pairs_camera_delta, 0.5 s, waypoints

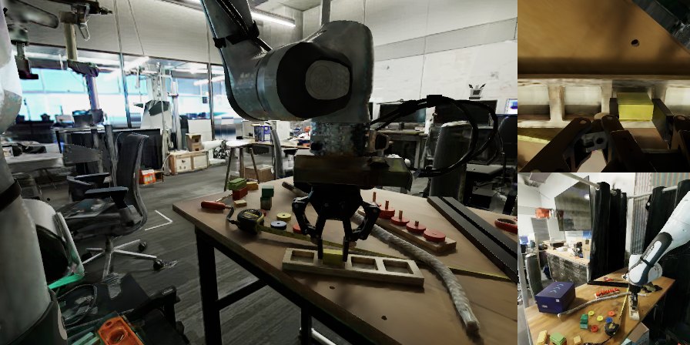R 125 134 458, 2 98 21, -97 -3 24, 31. Camera 259, -2 -98 -21

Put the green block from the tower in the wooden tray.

position x=-1 y=+1 z=+0 rotation rx=-0.2 ry=-0.1 rz=+0.1 grip=+11
